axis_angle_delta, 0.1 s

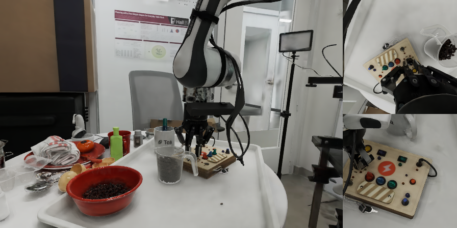R 544 -114 57, 2 1 -100, 76 65 2, 22. Camera 361 491 293, 39 -90 -17, -92 -40 2

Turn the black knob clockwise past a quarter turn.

position: -0.2 0.0 -0.6; rotation: 0.00 0.06 -1.00 25.0; gripper: 0.0
